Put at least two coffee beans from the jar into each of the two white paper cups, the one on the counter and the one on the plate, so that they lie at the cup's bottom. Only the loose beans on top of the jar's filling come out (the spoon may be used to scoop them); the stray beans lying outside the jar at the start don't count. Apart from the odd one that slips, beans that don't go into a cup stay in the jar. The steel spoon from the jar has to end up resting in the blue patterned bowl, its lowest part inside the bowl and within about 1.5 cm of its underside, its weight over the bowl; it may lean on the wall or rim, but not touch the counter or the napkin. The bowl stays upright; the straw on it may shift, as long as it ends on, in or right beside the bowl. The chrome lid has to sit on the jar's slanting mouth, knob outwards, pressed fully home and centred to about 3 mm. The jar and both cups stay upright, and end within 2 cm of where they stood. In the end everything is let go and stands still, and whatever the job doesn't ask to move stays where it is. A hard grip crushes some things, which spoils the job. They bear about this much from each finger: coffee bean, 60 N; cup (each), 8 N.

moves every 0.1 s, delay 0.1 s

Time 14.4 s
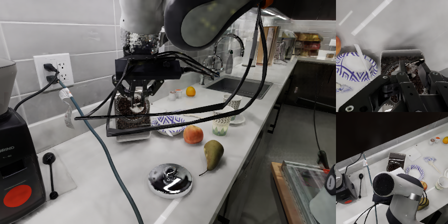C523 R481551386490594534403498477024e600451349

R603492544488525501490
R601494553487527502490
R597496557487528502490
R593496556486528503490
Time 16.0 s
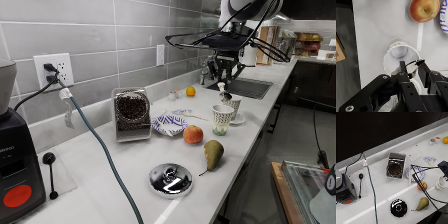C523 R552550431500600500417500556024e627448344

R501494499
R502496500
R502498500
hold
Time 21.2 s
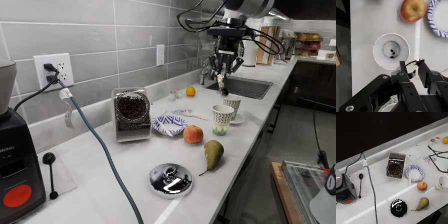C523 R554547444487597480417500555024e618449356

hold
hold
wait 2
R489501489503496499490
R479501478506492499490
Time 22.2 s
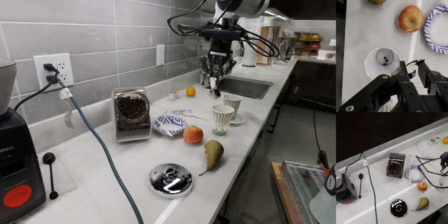C523 R542548434491599488410497543024e620448352

R448499430517479499490
R449500433517479499490
R450501435517479498490
R449501437517479498490
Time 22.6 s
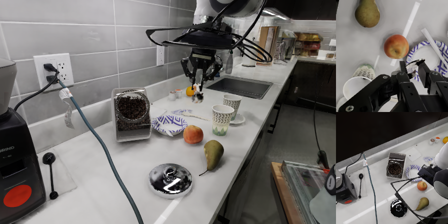C523 R523547413494600504402493520024e623448345

R446502440517479497490
R443502442516479497490
R436504449516480497490
R427506456515480497490
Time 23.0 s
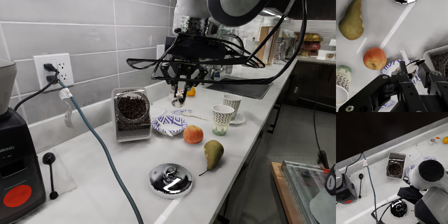C523 R507547393493597521400494497024e620448343

R419509476513481497490
R413513492512482496490
R426519521507486496490
R440525544503490497490
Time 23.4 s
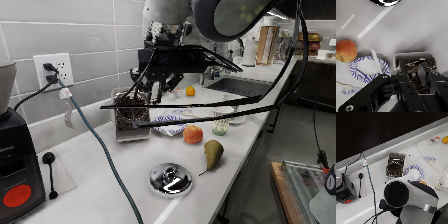C523 R488547383488593535403497476024e609449345

R456526556500493497490
R467524561500493497490
R475518552499494498490
R479513541499494498490
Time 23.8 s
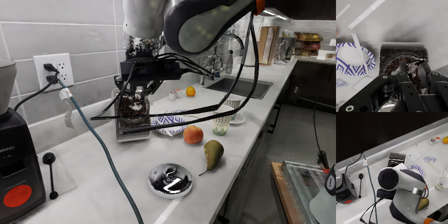C523 R477554396487592536405499469024e595452352

R485508525499496498490
R489505514500497499490
R491503508
R494503506
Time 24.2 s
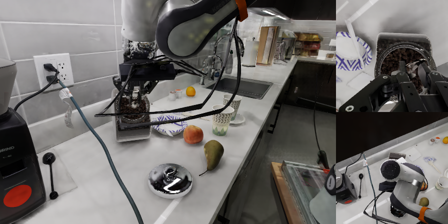C523 R474556403486592536406499467024e591453355

R495503506
R495503506
R495503505
R496503505
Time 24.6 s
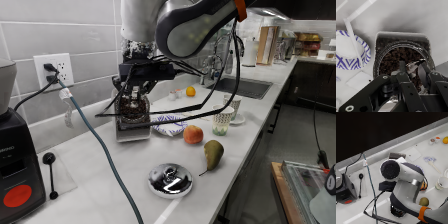C523 R473556403486592536406499466024e591454356

R498502503
hold
hold
R501499498
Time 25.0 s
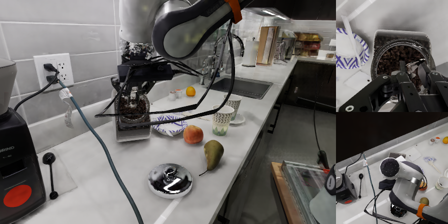C523 R472557405486593535406500465024e589454357

R502499498
R502499499
R503499500
R503499500
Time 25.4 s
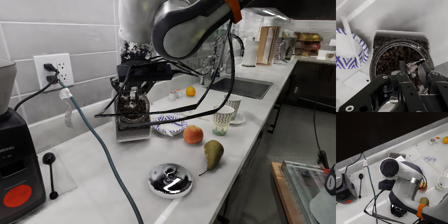C523 R472557404486593535406500465024e589454357

R503499500
R503499500
R503499500
R503499500
R503499500
R502499499
R502499499
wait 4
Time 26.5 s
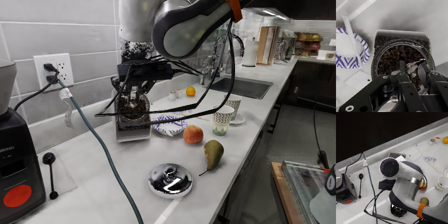C523 R472556404487593536406500465024e589454357

hold
R499507504499499499490
R497514510
R494525518497498499490
R490535526496497499490
R486539526498497500490
R483538523499497502490
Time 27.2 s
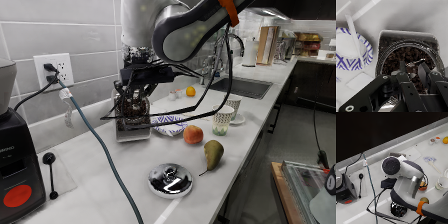C523 R474561408489593534406502465024e588455359

R481533517503497503490
R482528513506496504490
R482521512509496506490
R482518510510495507490
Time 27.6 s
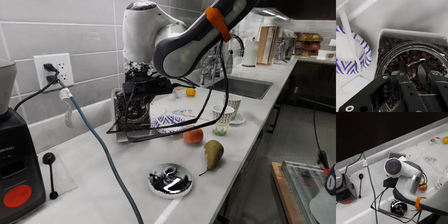C523 R472570413488592536407502463024e583458362

R484515509509493507490
R485512508508492507490
R487510507506493506490
R488508506505494505490
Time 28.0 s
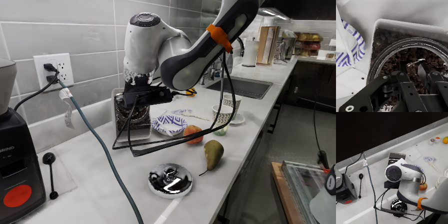C523 R470573417481588544409502458024e581459363

R490507503503496504490
R492507502502497503490
R493504501502498503490
R493501500503498503490
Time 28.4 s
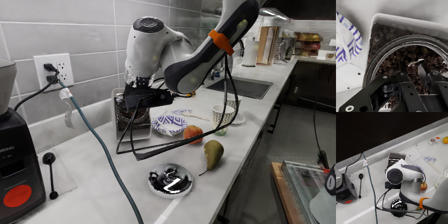C523 R468573418478586547411502455024e581460363

R494495499504499504490
R495488497504500504490
R500478485500503503490
R506469475496506501490
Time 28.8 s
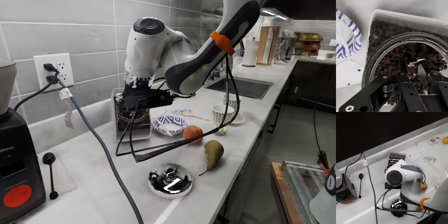C523 R468571418477584549411501455024e581459362

R514463463492509498490
R519460455489509495490
R522461447489507495490
R524465443490506495490
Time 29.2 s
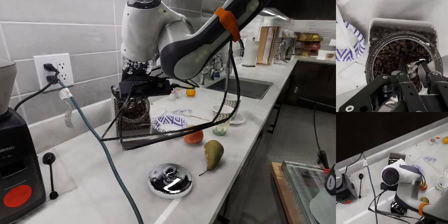C523 R470561409482588545407499464024e587456358

R525471440492505496490
R527475438493505497490
R543481453492510499490
R560485469491516500490
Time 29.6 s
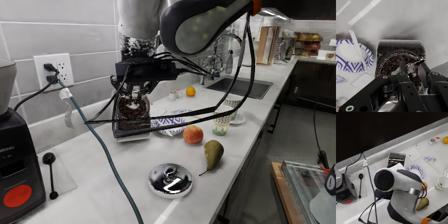C523 R476551392488592538404500471024e596452351

R575491500491522502490
R583494523491525503490
R583497545491526504490
R580499558491526504490
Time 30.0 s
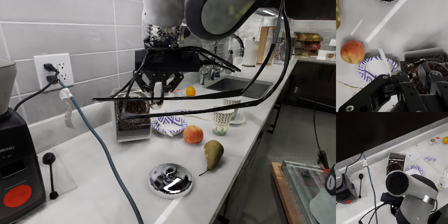C523 R495548390496595531400498490024e609449347

R574500564491525505490
R568501566491524504490
R564501566491522504490
R561501567491522504490
